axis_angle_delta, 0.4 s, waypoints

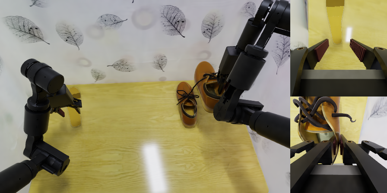R 439 -314 223, -4 -2 -100, -3 -100 2, 8. L 424 342 110, 13 2 -99, 19 -98 0, 62. Camera -5 27 892, 54 -2 -84, -5 -100 0

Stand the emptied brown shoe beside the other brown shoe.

right position: 0.8 -7.8 -4.5; rotation: -0.41 -0.31 -0.86 2.1; gripper: 0.0
left position: 0.0 0.0 0.0; gripper: 6.4
